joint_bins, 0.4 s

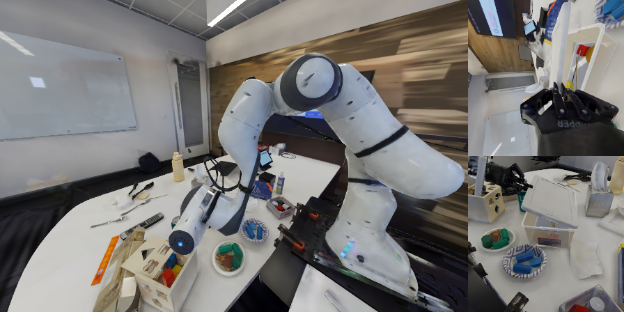R joints 32 45 12 -112 -82 101 64, 530 201 195, 57 -73 -38, -25 28 -93, 12. Camera 81 547 649, 63 -70 -34, -74 -68 3

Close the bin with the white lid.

128 129 128 128 127 127 130 0
